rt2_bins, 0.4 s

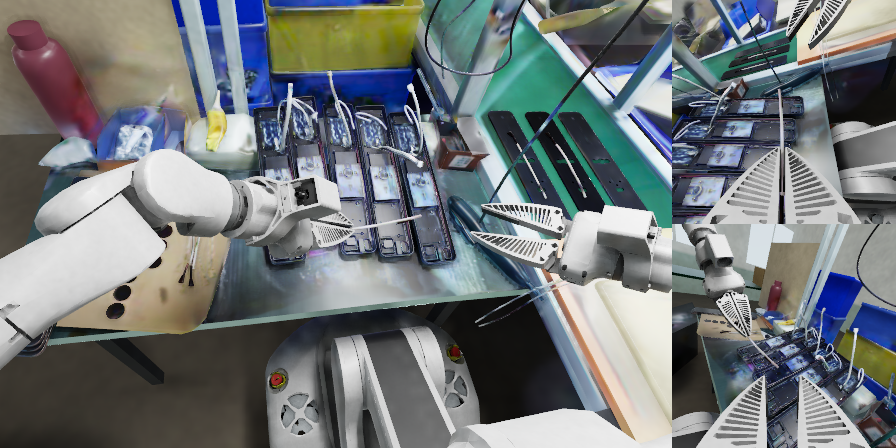R 341 -122 198, 63 68 -38, 78 -56 28, 40. L 387 95 156, 26 -67 -69, -95 -3 -32, 3. Camera 35 212 706, 54 -16 -82, -17 -98 7

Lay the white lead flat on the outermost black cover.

0 143 161 122 83 143 173 168 125 90 127 131 124 110 255
